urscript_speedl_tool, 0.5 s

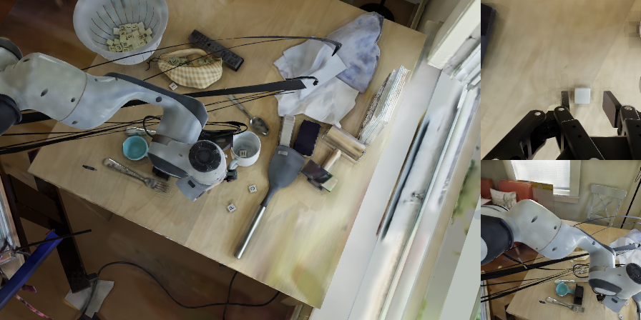R -64 1366 355, 0 99 10, 100 0 0, 42. Camera 1395, 1 96 29, 100 -1 0

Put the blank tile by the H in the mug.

speedl(in_tool([-0.005, 0.007, 0.027, 0.02, 0.01, 0.00]), a=5)
rq_move(134)
